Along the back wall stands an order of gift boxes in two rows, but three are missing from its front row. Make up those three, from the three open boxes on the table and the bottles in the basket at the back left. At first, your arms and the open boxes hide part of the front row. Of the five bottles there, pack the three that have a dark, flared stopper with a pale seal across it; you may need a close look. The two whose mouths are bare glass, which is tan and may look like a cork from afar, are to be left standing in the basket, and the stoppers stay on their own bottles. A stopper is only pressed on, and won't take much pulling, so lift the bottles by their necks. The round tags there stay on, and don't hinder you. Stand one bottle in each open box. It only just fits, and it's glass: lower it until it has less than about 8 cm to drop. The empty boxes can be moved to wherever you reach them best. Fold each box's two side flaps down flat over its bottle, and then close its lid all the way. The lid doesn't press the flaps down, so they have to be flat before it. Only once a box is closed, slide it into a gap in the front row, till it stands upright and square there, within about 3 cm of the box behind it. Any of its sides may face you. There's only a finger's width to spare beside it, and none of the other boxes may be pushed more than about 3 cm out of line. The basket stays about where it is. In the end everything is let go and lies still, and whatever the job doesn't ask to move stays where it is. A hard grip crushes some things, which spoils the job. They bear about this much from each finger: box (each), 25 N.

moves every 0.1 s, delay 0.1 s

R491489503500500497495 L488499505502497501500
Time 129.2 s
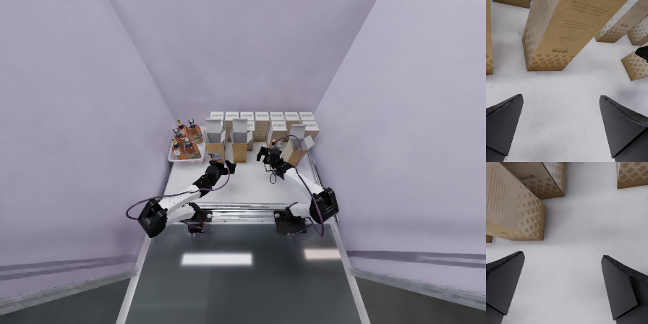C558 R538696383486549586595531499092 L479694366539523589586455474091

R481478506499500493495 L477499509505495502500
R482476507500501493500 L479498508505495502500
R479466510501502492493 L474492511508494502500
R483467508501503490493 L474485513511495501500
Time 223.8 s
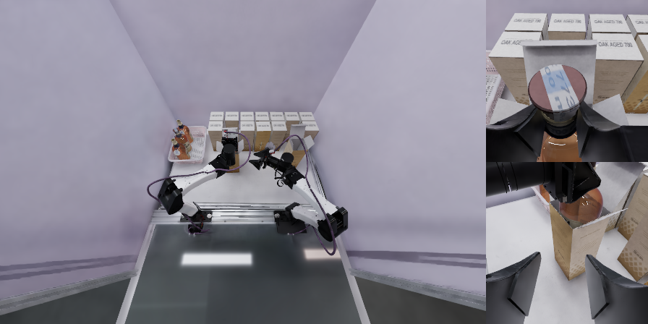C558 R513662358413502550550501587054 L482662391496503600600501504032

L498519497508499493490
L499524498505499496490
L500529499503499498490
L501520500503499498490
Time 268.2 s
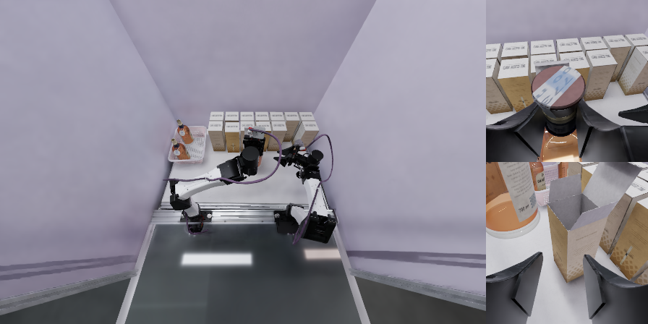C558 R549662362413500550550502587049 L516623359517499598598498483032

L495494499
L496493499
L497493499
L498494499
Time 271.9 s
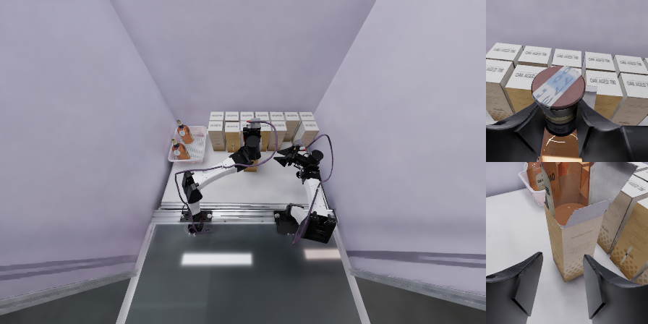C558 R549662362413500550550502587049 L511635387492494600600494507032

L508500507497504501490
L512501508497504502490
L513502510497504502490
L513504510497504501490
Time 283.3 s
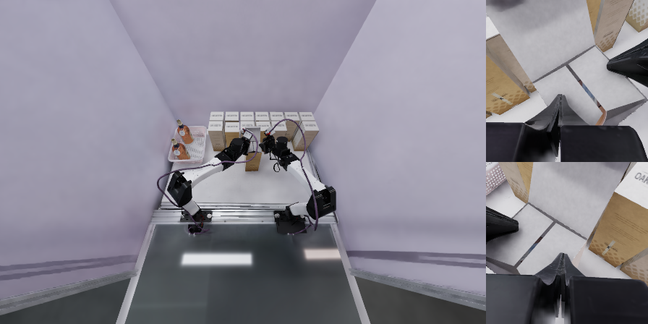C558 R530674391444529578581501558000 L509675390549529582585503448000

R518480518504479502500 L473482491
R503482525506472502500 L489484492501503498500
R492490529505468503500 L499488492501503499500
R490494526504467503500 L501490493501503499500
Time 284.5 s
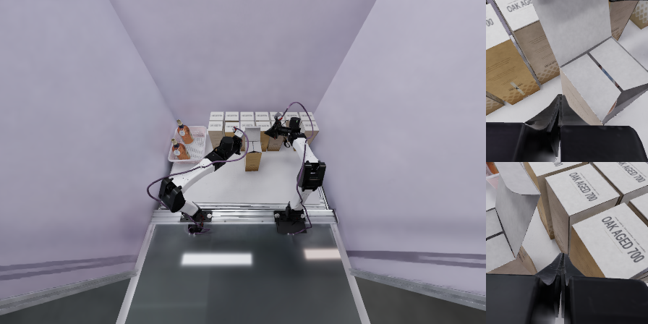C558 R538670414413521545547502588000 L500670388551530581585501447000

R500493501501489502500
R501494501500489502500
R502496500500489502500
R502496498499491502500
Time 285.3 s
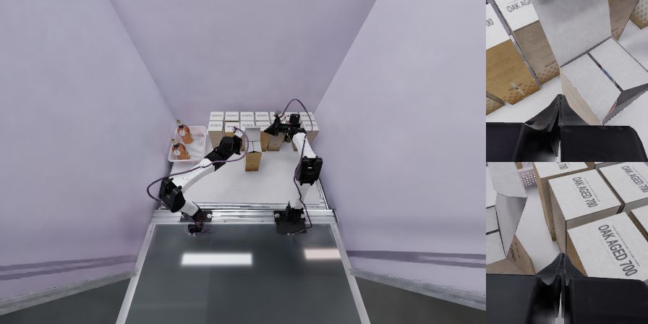C558 R538670417409519536537502593000 L500670388551530581585501447000

R501494493500496502500
R501494494500497501500
R501495496
R500495498
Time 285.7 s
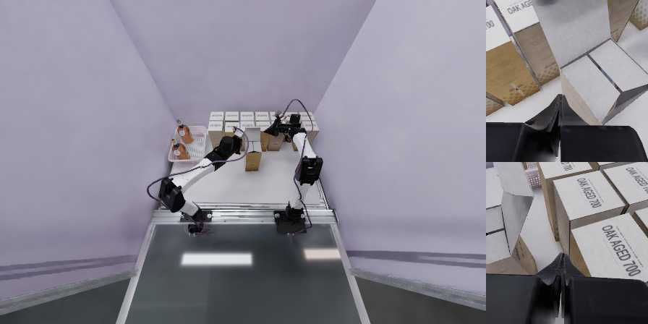C558 R538669416407518533534503594000 L500670388551529581585500447000

R500498499
hold
hold
hold
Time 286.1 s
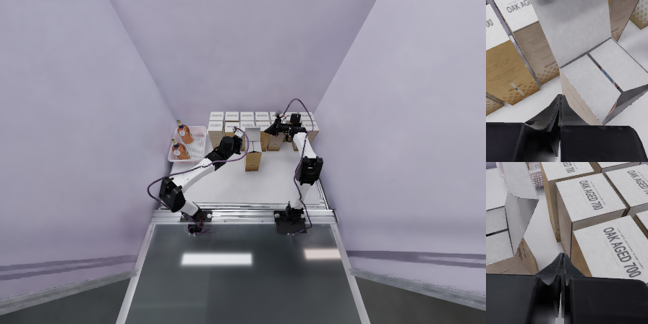C558 R538668415407518532533503594000 L500670388551530581585501447000

hold
R490498500 L498509499503506502514
R479498499 L496519499506511504508
R469497498 L494532497509517505513
R462496498501500500500 L490541496511520507500
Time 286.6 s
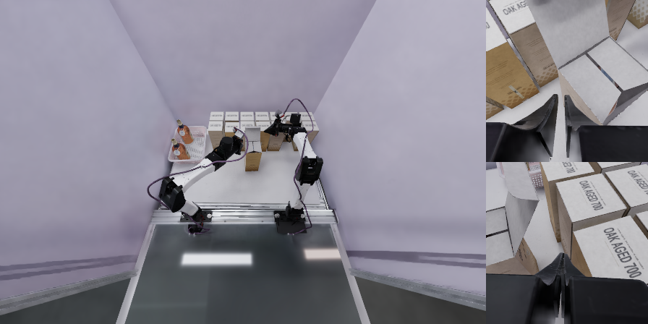C558 R537668415407518532533503594000 L500673388554529579582502443009

R459493494 L492536494514523507514
R463490492 L496526493517525506510
R477482483500503500500 L500521494519525506518
R489473473501504500500 L501523494518525507512
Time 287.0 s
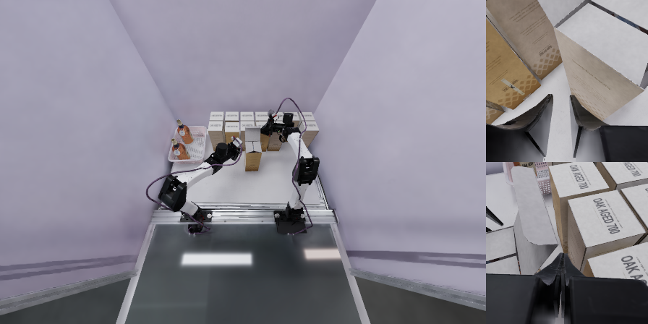C558 R525667414406518529530503595000 L496688388565529570570512430023

R497470473502504500500 L502520495515520506508
R499470466503503500500 L502528495513519508512
R499478462 L502533494514520510511
R498497457 L501540493514522511519
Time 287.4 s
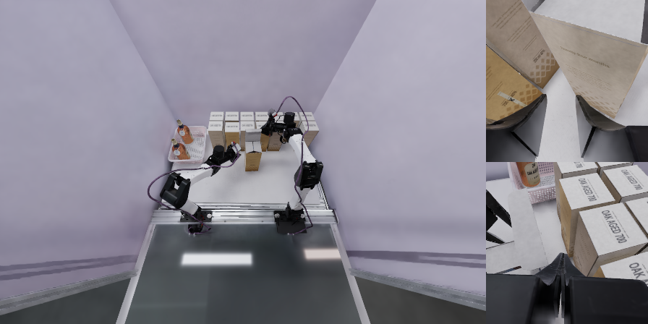C558 R525659406406517531531501595000 L496694388575524561556526421039

R498505456498502499500 L500546493514523512511
R497513459 L501547491514524511516
R497515463 L502544489515525510509
R497521470502504499500 L503544487514526508514
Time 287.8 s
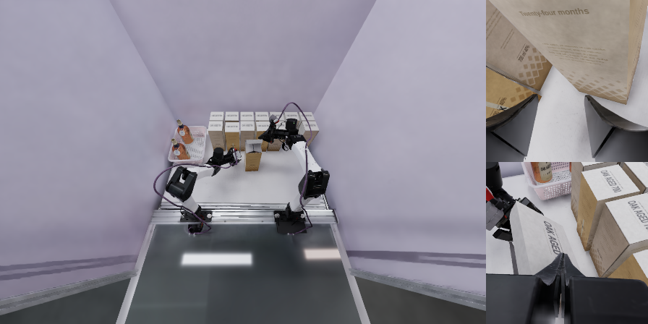C558 R525661393406519530531504595000 L497707389583526549537539416059

R496526474502505499500 L502543486514527506508
R493523482502512497500 L502540485513526505511
R489518488502518494500 L501537484512525504506
R490515495502518494500 L502522485509518502505
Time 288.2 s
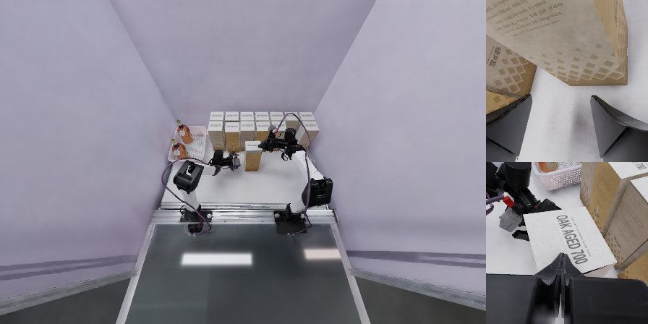C558 R524671382409523534536506593000 L497722387591528531513551415074

R493515500503516496500 L502509487506513500500
R500520505502513498500 L501500491504508499500
R502524507501510499500 L500499493503505499500
R500518505501507499500 L498500494501504499500
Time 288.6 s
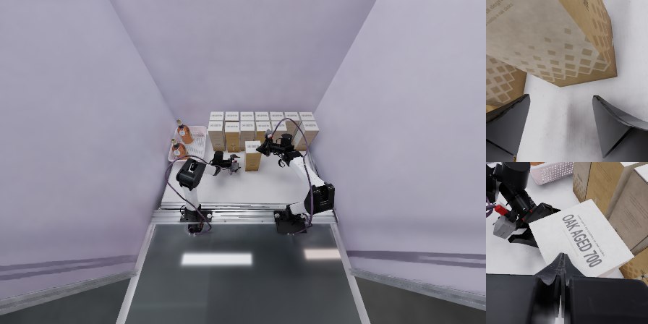C558 R522673381412524542543502590000 L498724386593527524506555417075

R501518504499506498500 L498501494500503499500
R501518503497506498500 L497503494
R501518502496506498500 L498504495
R506510499496508498500 L499505495
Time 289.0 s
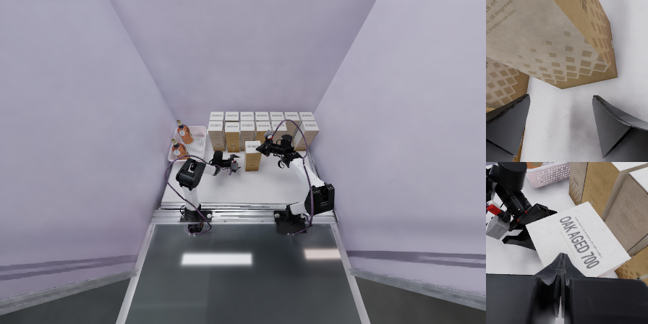C558 R522673381413522543544499590000 L498723385594525523504557418075

R510503497496510498500 L499505495
R513498495496510498500 L498505496
R512496494496509498500 L499503498
R510493494497507499500
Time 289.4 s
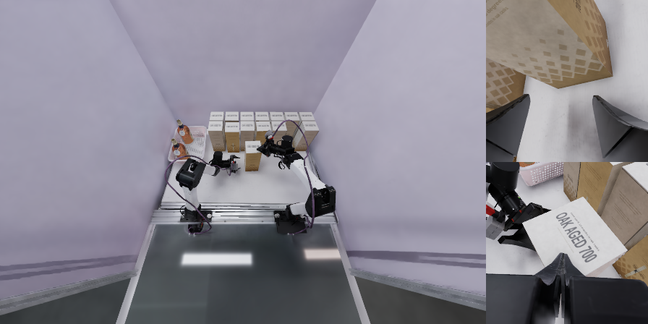C558 R524673380416524549550500587000 L498724384594526521504556417075

R509490496498506500500
R508488497499506500500
R508485498500506501500
R507482498502505501500
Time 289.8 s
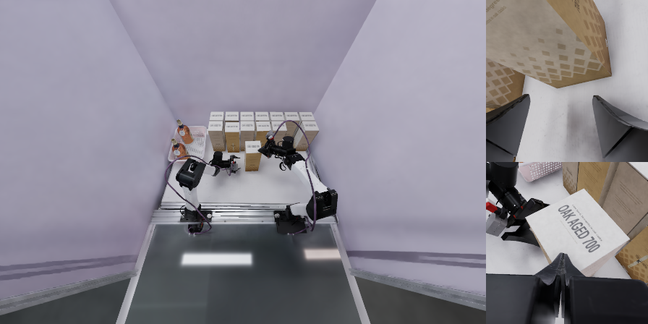C558 R525673379418527550553502585000 L498724384594526521504556417075

R507480499502505501500
R508478500503505501500
R507480501503505501500
R506483502503504501500
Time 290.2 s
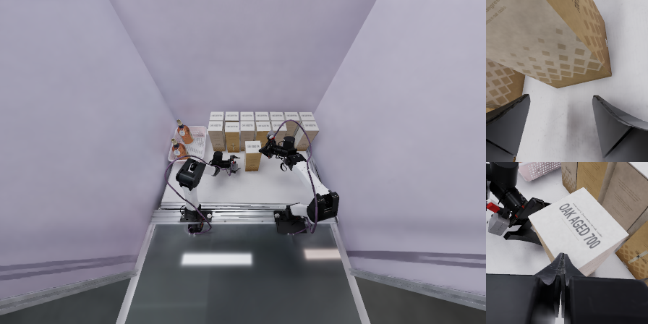C558 R526672378419528551554503584000 L498724384594526521504556417075

R505485502503504501500
R504486503503503501500
R504486504504503501500
R503485503504503502500
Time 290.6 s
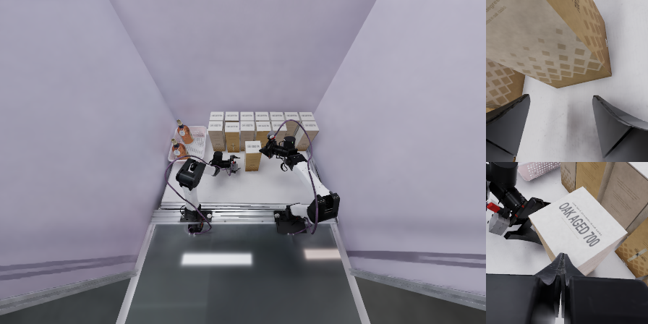C558 R527671377420529552555503583000 L498724384594526521504556417075

R503486503504503502500
R502489502503502501500
R501492503503501501500
R500496503
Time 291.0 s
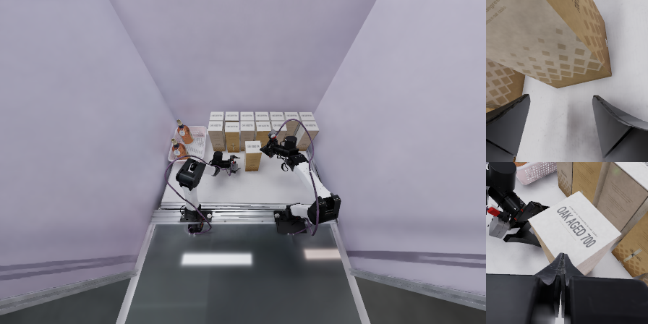C558 R527668377421527554557502582000 L498724384594526521504556417075

R500500502
R499501501
R499502501
R499503501
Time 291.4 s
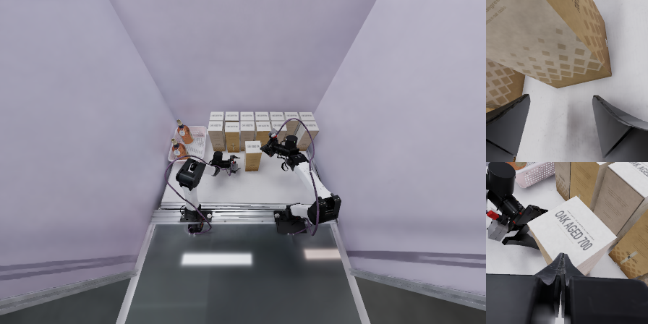C558 R528667378421525555557501582000 L498724384594526521504556417075

R499503500
R500504500
R500504500
R500504500
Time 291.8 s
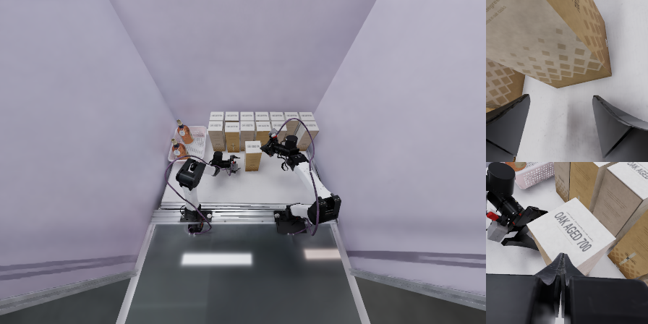C558 R527666378421525555557501582000 L497724384594526522504556417075

R500504500
R500504500
R509506493499503500514 L513498502
R519508486499507499506 L526497503501500499500
R529510478499510499507 L535495494501506498500
R535504473500513500500 L539495484500512497500
R537504471499514500505 L531492497501510496500
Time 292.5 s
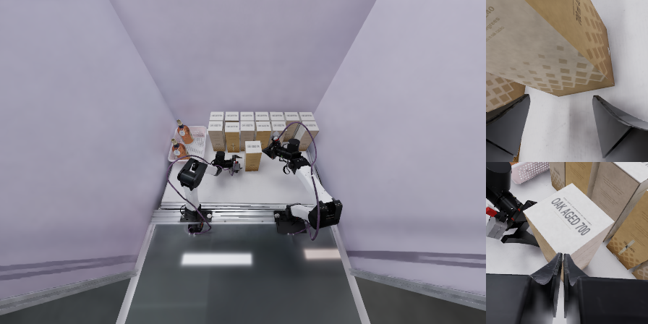C558 R534668374425524562563500577005 L504723383595526519501557418075

R537511472497515500505 L524487514502506496500
R537519474495516499508 L533489515501503496500
R537524475494517499506 L544491506501502497500
R538527477493518499508 L553493497500502497500
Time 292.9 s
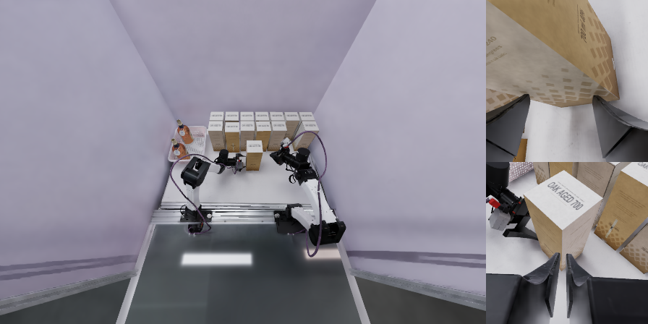C558 R544668366434522571573498568011 L509722387595525518501558418075

R538528478494518499505 L560493493500503497500
R538531482493519500509 L563494493500504497500
R538534484493520500507 L561495493500504497500
R537537488493520500510 L560495494499503497500
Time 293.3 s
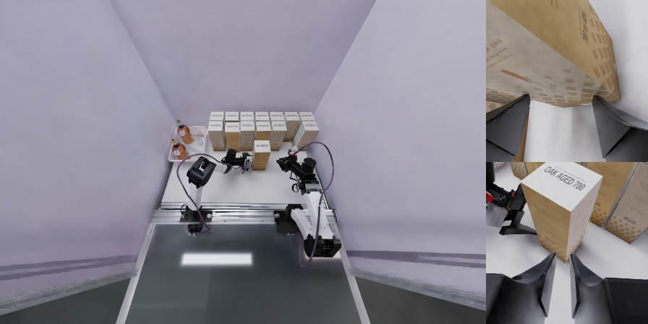C558 R555673360448523582584498554020 L522722388595524518500559419075

R536539490493520500506 L558497493499503497500
R534540495494520500510 L558497493498502498500
R533542499493519501507 L558498492498502498500
R532542503494518500510 L559498491498502498500
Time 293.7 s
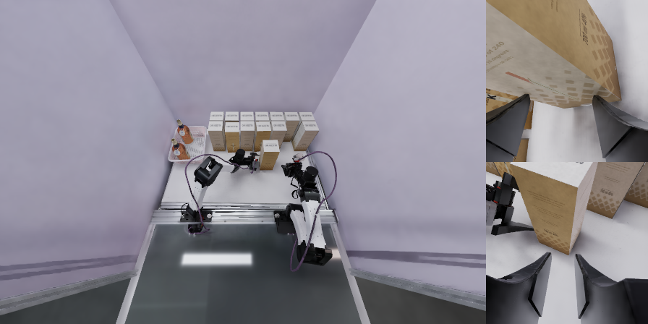C558 R566683357465525590593499537031 L537721388595524518500559419075

R532538506497517500506 L559499490498503498500
R531534510499515499509 L559499490497503498500
R530531512500514499506 L559500488497503499500
R529529514501512499508 L558502487497504499500
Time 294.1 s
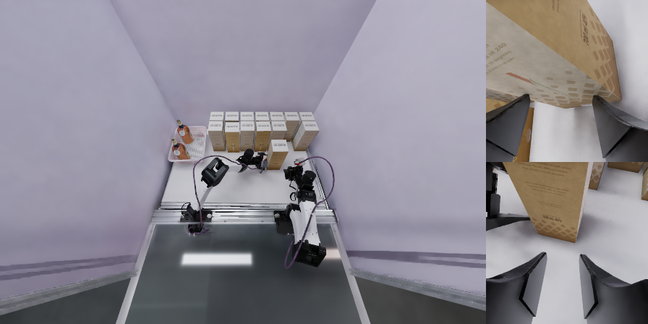C558 R575697357480531593598501521042 L551721389596524518500559419075

R528530516500511499505 L558503485497504500500
R528531517500509499508 L558505485496505500500
R528529518500508498505 L558506484496504501500
R528526518501507498507 L558507483495505501500
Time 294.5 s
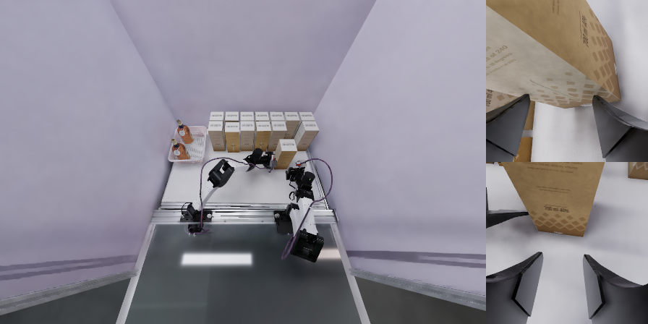C558 R583709361490536593599503510050 L566721390596524517499559419075

R527525518502505497500 L557508481495505501500
R527523518503504496507 L556500481498505498500
R527522519503503495505 L555493481500506495500
R517510515505500495500 L541493480501505495500
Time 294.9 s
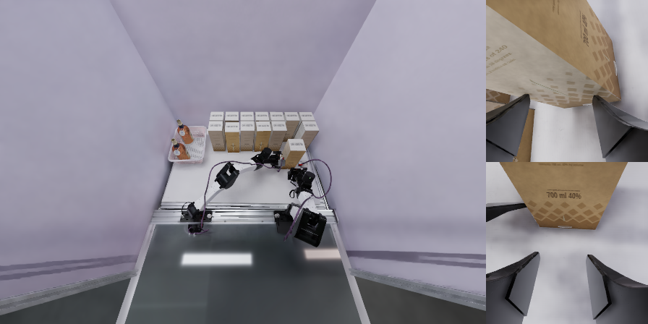C558 R593723365499543590600505499059 L582720390596524516498559419075

R514507514505499495500 L528495480500505496500
R514503515507498495500 L517498480499504497500
R510504512505498496500 L513497483498504497500
R505503507503497497500 L513497483498504497500
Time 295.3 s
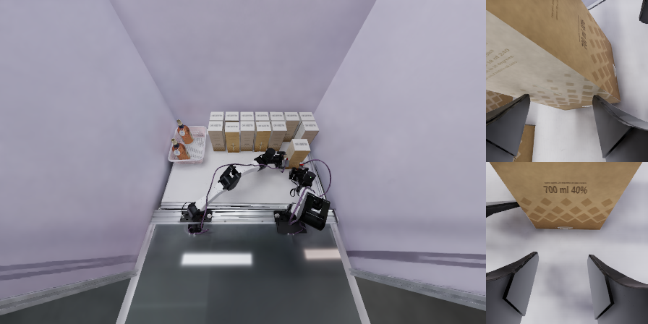C558 R599729368501543590600504497059 L586720390596522515499560420075

R500492506505496497500 L506501486498503499500
R499490505505496497500 L499504489498501500500
R498493503504497498500 L492507492497500501500
R497494502503497498500 L488507494497500502500
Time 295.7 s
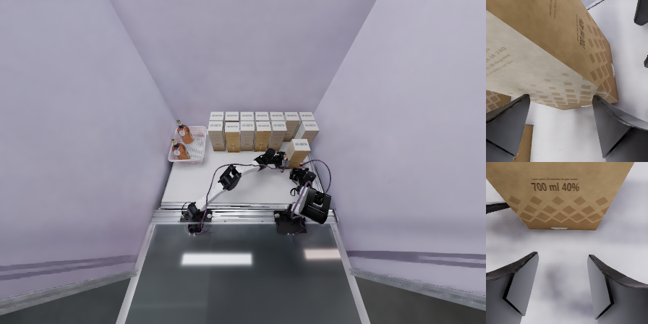C558 R599728369501541591600502498059 L585723388596524515498559419075

R498496502502497499500 L485492502499498500500
R498498500 L486471511502497496500
L489466510503497496500
L489467513503497495500
